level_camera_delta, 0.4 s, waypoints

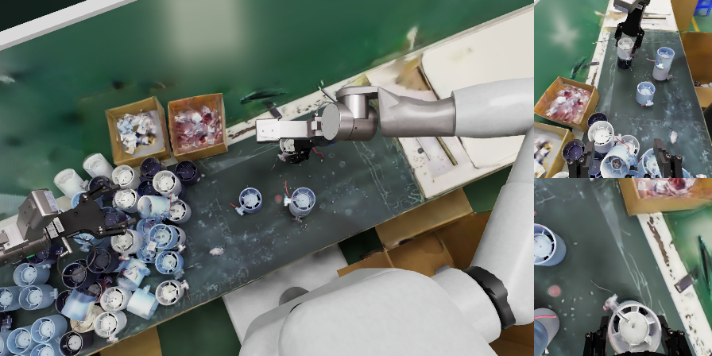R 60 878 296, -34 93 14, 0 -14 99, 56. L -287 738 123, 75 50 44, 50 1 -87, 70. Camera 983, 0 97 23, 100 0 0

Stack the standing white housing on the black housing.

R499505501500500500488 L500500500500500500501
